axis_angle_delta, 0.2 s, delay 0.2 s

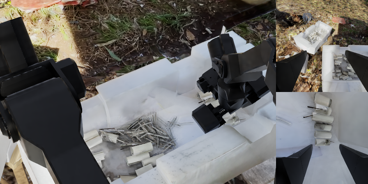R 331 -329 58, 18 -34 -92, -3 -94 34, 60. L 350 154 364, 77 1 -64, 2 -100 1, 86. Camera -127 209 850, 59 -35 -73, -51 -86 0

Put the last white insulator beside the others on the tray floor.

right position: 1.9 2.3 2.6; rotation: 0.81 -0.52 0.27 6.8; gripper: 5.9
left rotation: 0.91 -0.13 -0.39 0.1
